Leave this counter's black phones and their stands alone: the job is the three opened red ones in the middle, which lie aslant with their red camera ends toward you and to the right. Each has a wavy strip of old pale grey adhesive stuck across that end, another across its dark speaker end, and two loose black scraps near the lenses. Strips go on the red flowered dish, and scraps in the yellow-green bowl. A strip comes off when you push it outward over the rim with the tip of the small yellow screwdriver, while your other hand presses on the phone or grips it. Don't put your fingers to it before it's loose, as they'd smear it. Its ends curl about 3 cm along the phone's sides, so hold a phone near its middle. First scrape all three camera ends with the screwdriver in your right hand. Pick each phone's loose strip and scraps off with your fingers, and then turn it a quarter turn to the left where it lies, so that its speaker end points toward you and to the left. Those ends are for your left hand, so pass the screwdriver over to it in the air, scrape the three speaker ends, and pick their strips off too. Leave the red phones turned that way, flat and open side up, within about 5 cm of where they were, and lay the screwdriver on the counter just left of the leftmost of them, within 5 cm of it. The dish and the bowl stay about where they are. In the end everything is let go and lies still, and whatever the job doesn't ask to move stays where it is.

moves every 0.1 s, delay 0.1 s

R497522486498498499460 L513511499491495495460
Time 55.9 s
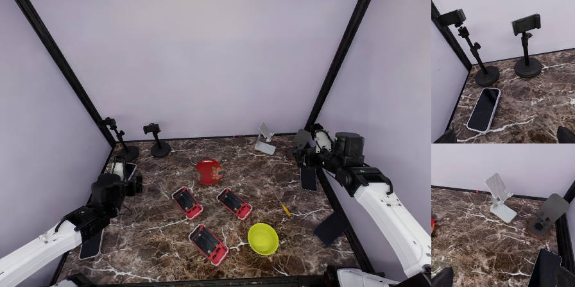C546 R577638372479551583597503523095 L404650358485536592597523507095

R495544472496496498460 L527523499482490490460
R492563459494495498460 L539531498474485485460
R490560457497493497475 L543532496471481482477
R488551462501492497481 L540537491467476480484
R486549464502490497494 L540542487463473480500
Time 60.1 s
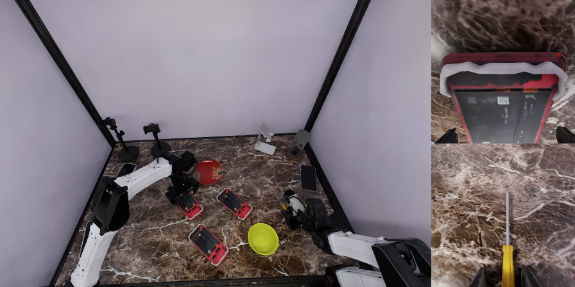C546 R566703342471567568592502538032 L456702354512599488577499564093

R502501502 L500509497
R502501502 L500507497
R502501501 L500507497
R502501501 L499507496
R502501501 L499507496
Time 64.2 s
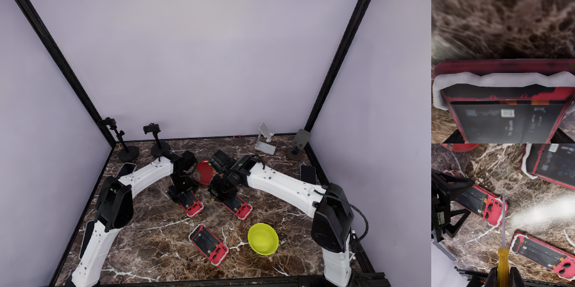C546 R486673340454588504575542449011 L456704356513598485578499563081

R458504488474515513490
R466498493481511512490
R476490497488507510490
R483484500494504508490
R487482500497502507490
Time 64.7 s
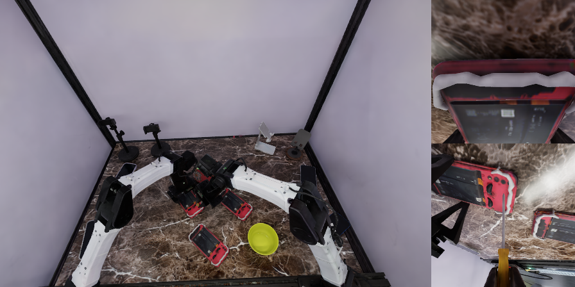C546 R474680336447584490562531428011 L456704356513598485578499563081

R490484499498501506490
R492486499498500505490
R492486499498500505490
R494488499499500504490
R496493499
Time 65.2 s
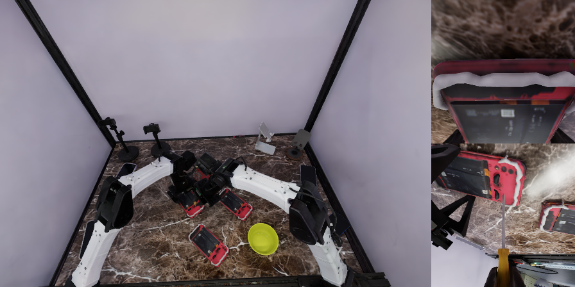C546 R471676337443581490559533426011 L456704356513598485578499563081

R499498499
hold
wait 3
R494504499501500501490
R488508498502500502490
R489513497
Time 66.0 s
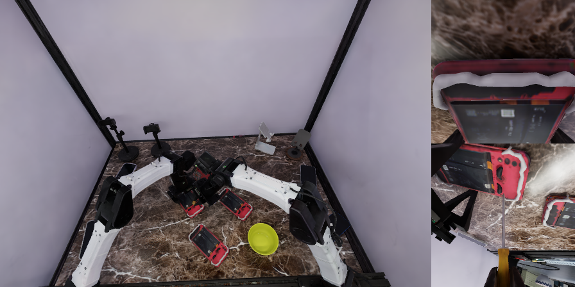C546 R469675336441580489559533426011 L456704356513598485578499563081

R494520498
R501526499
R504526501499501498490
R504522502
R504519502
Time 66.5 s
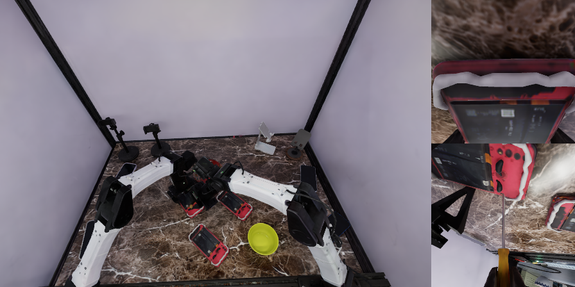C546 R467679334439579489559535427011 L456704356513598485578499563081

R505519501499501497490
R506518500499500497490
R508516498499501497490
R510516495499501497490
R511516493499500497490
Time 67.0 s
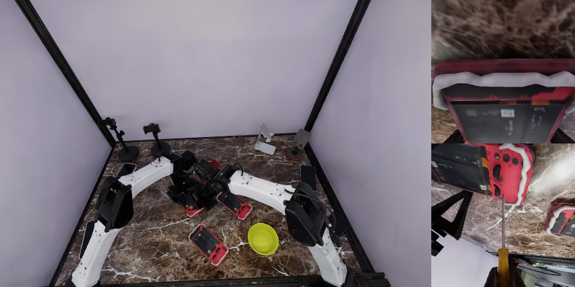C546 R468682334440579489559535427011 L456704356513598486578499563081

R511511493
R512511492
R513512490499501497490
R515513488499501496490
R516514486498501496490
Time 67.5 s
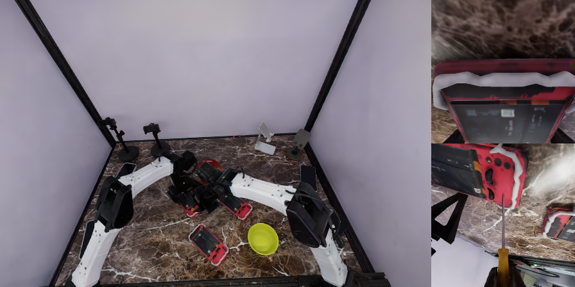C546 R468684333438578490558537428011 L456704356513598486578499563081

R517515485498501495490
R518516483497501494490
R519517482496501493490
R520518481496501492490
R521517480495501492490
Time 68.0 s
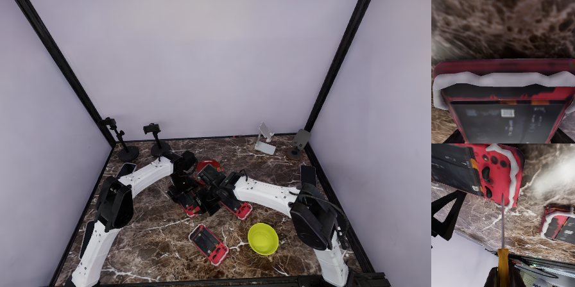C546 R469684332436576491557540428011 L456704356513598486578499563081

R522516479495501492490
R523516479495501491490
R524515479495501491490
R525514478495501491490
R525513477495501491490
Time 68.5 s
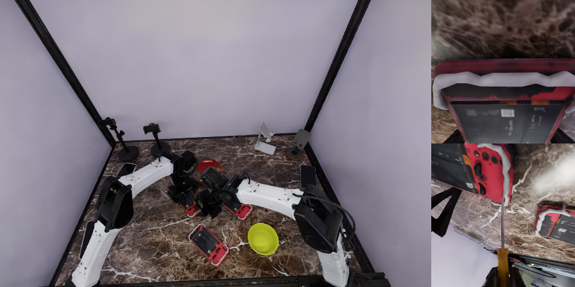C546 R471684329435576492557541429011 L456704356513598486578499563081

R524510478495501491490
R523508480495501491490
R517501488497502494490
R516500491498502494490
R513492495498502495490
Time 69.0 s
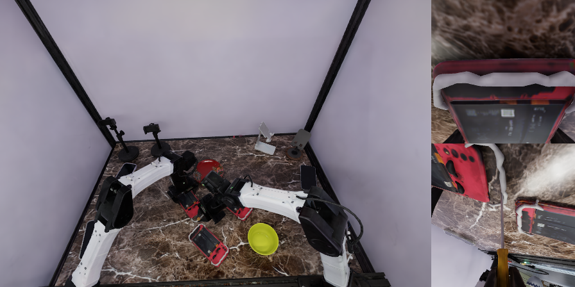C546 R474686325438578489559536428011 L456704356513598486578499563081

R511483498499501495490
R509472500499501495490
R506463503500501496490
R506472502500501497490
R509486500500501496490
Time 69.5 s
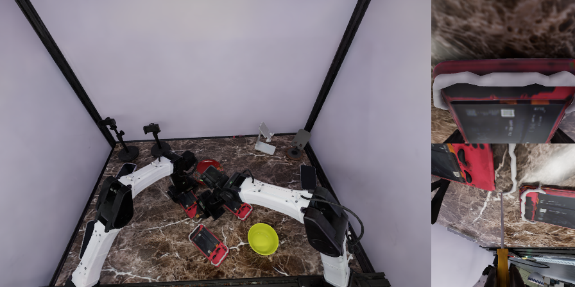C546 R474678325439579488559535427011 L456704356513598486578499563081

R513499497499501495490
R512501498500501496490
R510499500500501497490
R508499500
R508498501
